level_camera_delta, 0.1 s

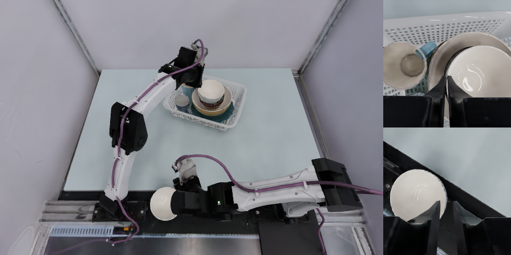R -48 730 178, -48 66 57, 84 16 52, 19. L 23 688 642, 45 64 63, 87 -14 -48, 4. Camera 856, -2 86 51, 100 2 0

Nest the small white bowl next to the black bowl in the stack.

R492501502503504500501 L507472502507500494496
